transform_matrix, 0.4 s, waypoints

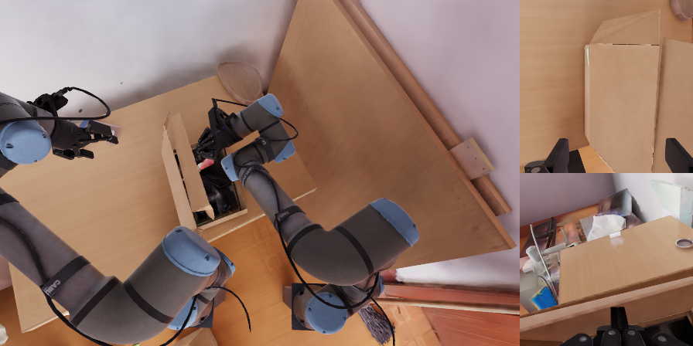R 477 208 1103, -31 83 -46, 95 24 -22, 1. L 435 434 1220, 14 -34 -93, 36 -86 37, 88. Camera 101 -6 1986, 34 -1 -94, 3 -100 1
right matrix: 0.070 0.947 -0.314 0.477 0.503 0.238 0.831 0.208 0.861 -0.217 -0.460 1.103; gripper: 0.001
left matrix: 0.921 0.362 0.141 0.435 0.389 -0.857 -0.337 0.434 -0.001 0.365 -0.931 1.220; gripper: 0.088

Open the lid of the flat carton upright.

right matrix: 0.068 0.947 -0.313 0.466 0.501 0.239 0.832 0.233 0.863 -0.213 -0.459 1.113; gripper: 0.000
left matrix: 0.921 0.363 0.139 0.435 0.389 -0.854 -0.346 0.434 -0.007 0.373 -0.928 1.219
